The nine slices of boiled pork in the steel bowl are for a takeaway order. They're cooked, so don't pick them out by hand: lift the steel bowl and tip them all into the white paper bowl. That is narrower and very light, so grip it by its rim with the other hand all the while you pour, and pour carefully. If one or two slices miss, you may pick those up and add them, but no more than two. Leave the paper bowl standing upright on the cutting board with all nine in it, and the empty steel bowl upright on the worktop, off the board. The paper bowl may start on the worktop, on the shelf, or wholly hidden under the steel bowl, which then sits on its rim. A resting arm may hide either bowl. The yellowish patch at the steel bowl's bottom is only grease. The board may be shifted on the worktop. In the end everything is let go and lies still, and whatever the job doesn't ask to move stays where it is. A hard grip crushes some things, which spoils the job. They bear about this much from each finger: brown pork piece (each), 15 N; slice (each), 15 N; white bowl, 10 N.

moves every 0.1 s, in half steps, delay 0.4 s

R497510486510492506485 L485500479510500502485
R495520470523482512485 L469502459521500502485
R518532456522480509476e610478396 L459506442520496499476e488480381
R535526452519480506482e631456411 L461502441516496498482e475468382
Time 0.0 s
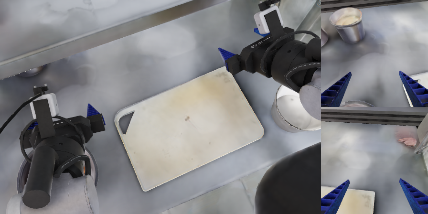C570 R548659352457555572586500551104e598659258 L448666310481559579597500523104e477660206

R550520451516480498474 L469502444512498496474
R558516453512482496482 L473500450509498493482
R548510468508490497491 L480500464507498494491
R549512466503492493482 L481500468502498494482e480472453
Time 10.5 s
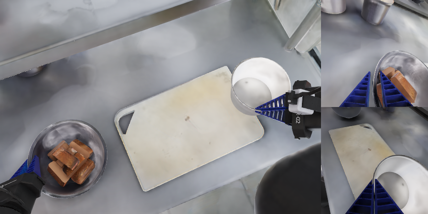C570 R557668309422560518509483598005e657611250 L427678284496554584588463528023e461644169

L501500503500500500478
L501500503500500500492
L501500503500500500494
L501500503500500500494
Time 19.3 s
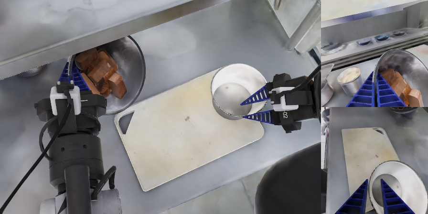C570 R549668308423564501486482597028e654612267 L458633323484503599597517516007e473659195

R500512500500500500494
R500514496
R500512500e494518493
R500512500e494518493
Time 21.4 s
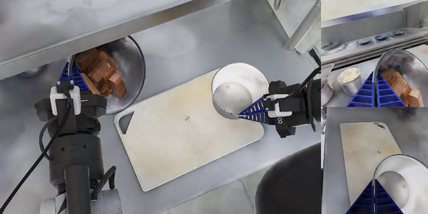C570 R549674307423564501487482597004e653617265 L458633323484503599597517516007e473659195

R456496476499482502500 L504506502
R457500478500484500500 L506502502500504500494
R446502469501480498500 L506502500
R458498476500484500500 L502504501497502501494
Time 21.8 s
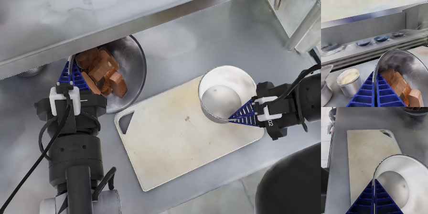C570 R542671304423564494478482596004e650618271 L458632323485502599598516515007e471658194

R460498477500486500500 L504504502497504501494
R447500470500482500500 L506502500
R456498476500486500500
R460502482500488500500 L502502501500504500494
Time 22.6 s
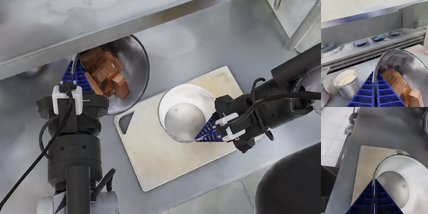C570 R521670291427563474454483587004e633629286 L460633323490503599598518510007e466656194

R481510494
R481510494500496500500
R484508496 L500500500
R488508497501496498500
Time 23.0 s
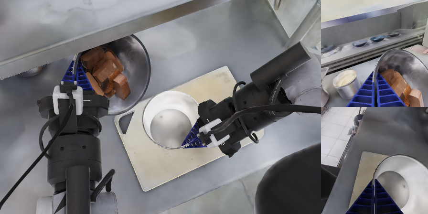C570 R514671288429563469448482584004e626632290 L461633323490503599598518509007e465656193

R492506499
R494508500 L502500501
R494510500 L502500501500502500494
R492510499
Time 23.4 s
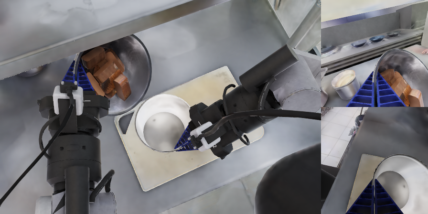C570 R510673286430563467446483582004e622634291 L461633323492503600598518508007e464655193

R494508500500498500500e498492510
R497504501e501490509
R503502503
hold
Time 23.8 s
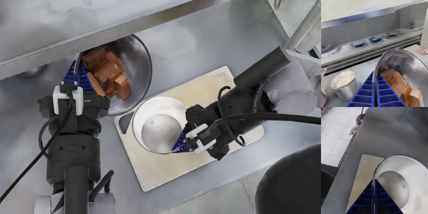C570 R509674286431564467445483582004e620635292 L461633324493503600598518507007e463655193

hold
L515494491507502509494
L526490483514504519494
L535496478514506519494
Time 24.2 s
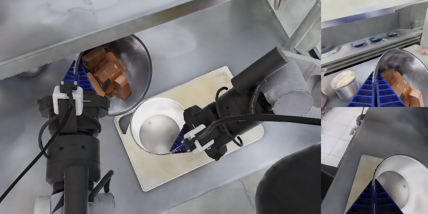C570 R508675285431563466444483581004e619634293 L461633324493503600598518507007e463655192

L536498476516506519494
L533498477516504519494
L531502478513504516494
L528500479514504514494
L524500479514500514494
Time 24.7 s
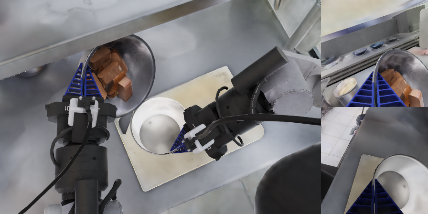C570 R508675286431564466444483581004e619634293 L465631321495493600596528506007e466655188

L518502482512500513494
L518502482511500511494
L518502482510500513494
L520502482511500511494
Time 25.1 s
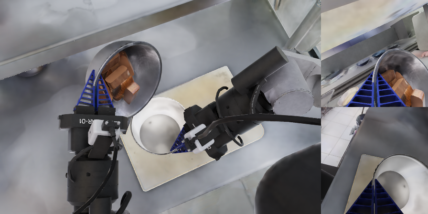C570 R508675286431564466444483581004e619634293 L472628316501479598590542508007e472655181

L518504482513500512494
L519504480513500512494
L518504482510498513494
L518500483510498513494
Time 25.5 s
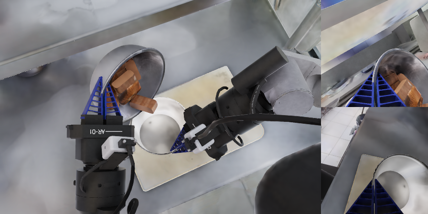C570 R508675286431564466444483581004e619634293 L476627312503470595586550513007e478655178

L518500483511500511494
L518502483513500512494
L518502483512500513494
L516502483510500513494e500498496
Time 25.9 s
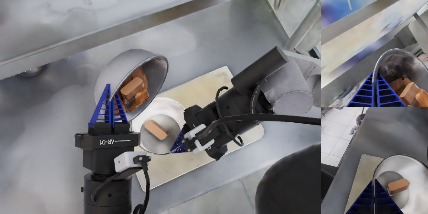C570 R508675286431564466444483581004e619634293 L480627308507461592580557518007e484655176

L516504483511500511494
L520506482511500511494
L520506482513500512494
L520508482513500512494e489500500
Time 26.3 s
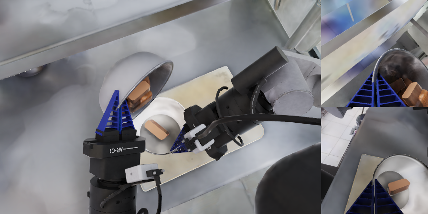C570 R508675286431564466444483581004e619634293 L484626305511454588575562523007e487655176

L518506483510500513494e483498500
L521504485510502513494
L519504484512500513494
L517506485510498513494
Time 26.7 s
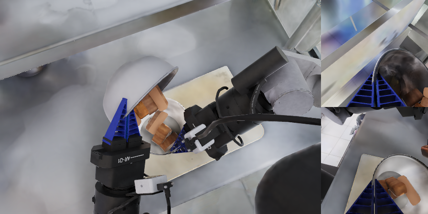C570 R508675286431564466444483581004e619634293 L488626300516446583568567531007e488655176

L517506485510498513494e481500503
L517506485513500512494e474500505
L514506493506502507494
L511506494504500506494
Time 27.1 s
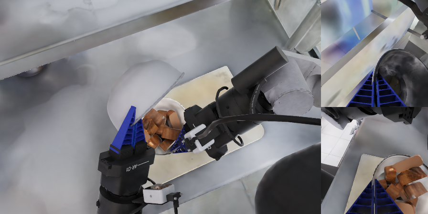C570 R508675286431564466444483581004e619634293 L492625296522440577561570537007e486655176

L513506490505500509494
L512508492506500507494e484500502
L506506496e484498502
L508508497500500504494
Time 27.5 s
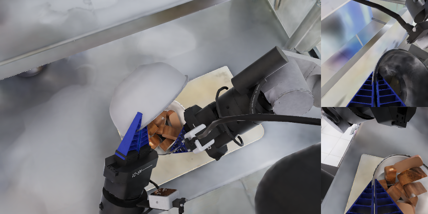C570 R508675286431564466444483581004e619634293 L495625294526436572556571543007e483655177

L509506495504500506494
L509508493506500507494
L509508493504500506494
L505506498
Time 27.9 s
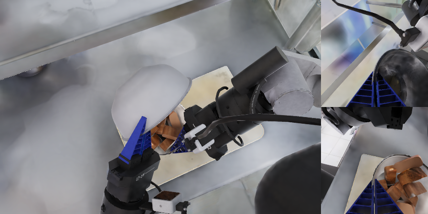C570 R508675286431564466444483581004e619634293 L497626292529434570552572546007e481655178

L502504501
L502504501
L502506501
L501506503
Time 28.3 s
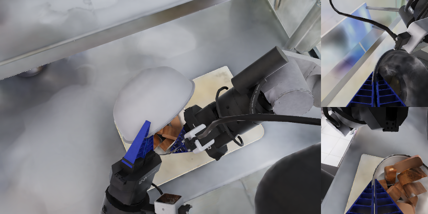C570 R508675286431564466444483581004e619634293 L498626290532433567550572548007e481655178

hold
hold
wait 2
L480478507494500493494
L459458511489502485494
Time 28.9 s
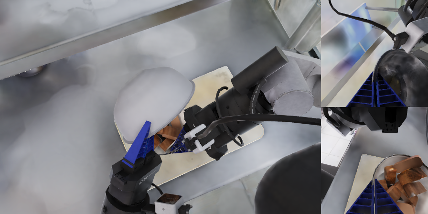C570 R508675286431564466444483581004e619634293 L498627290532433567549572548007e480655178

L453448509490502483494
L447458509487500484494
L439462505488500482494
L442466504490500483494
L439478501487500479494
R498500499e504490506 L431488500482500475494
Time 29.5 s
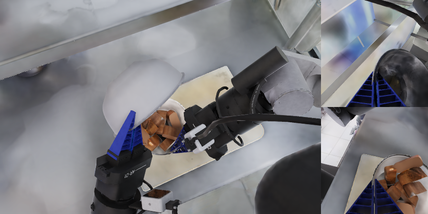C570 R508675286431564466444483581004e619634293 L491620293526436572558570542007e478654176

Re505488509 L453494498487500484494
L457502495489500485494
R500500500499500502500 L442516494482502475494
R500500500501500503509 L439528490479500472494
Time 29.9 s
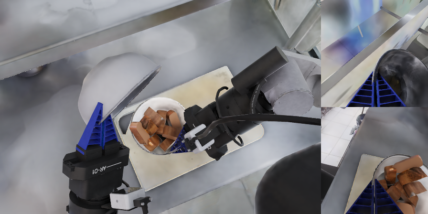C570 R508675286431564466444483581004e619634293 L477614294516441579569564534007e474651172

R500500500500500500509 L443534487479498472494
R501502498500500500516 L450542486479498472494
R500502500500500500511 L454546486478500474494
R500502500500500500506e503488508 L459552485478500474494
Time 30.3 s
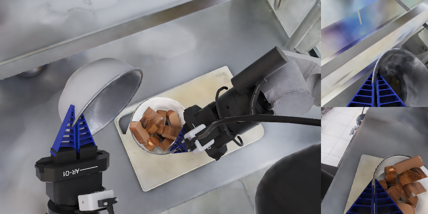C570 R508675286430563466444482581006e620633294 L466617294507449585579555526007e472647167

Re503488508 L461554484478498474494
R500496500 L464556483479498472494
R500494500 L466556482479498472494
R500488500 L470560483476498473494
